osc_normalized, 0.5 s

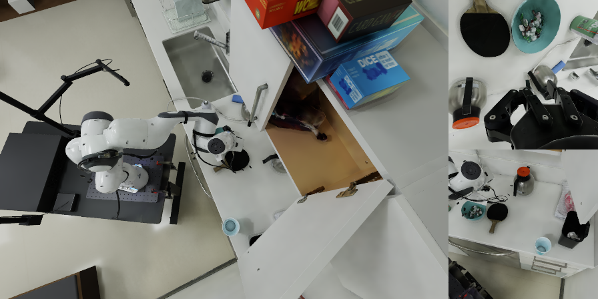R 607 234 247, 22 49 -84, -53 79 32, 40. Camera 576 -192 1296, -2 31 -95, 100 6 0

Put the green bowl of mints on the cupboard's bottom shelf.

[-0.070, 0.005, -0.214, 0.147, -0.213, 0.500, 0.09]
